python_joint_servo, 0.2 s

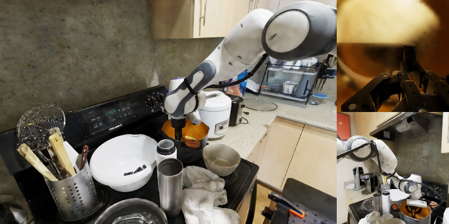R joints -10 39 2 -101 0 137 -50, 648 -92 30, 0 -1 -100, -63 78 -1, 11. Camera 205 443 542, 62 -66 -42, -73 -68 -2
arm.servo_j([-0.176, 0.675, 0.032, -1.761, 0.008, 2.397, -0.870])
arm.gripper.move(0.011)

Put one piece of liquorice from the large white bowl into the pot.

arm.servo_j([-0.175, 0.697, 0.029, -1.727, 0.019, 2.389, -0.892])
arm.gripper.move(0.000)
